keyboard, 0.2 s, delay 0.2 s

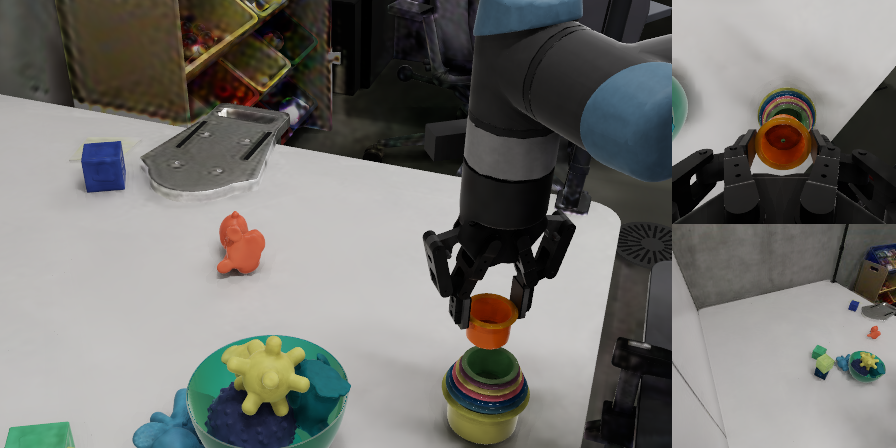R 143 507 626, 0 100 0, 96 0 26, 47. Camera 656, 0 55 83, 100 0 0

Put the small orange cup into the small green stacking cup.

> x40
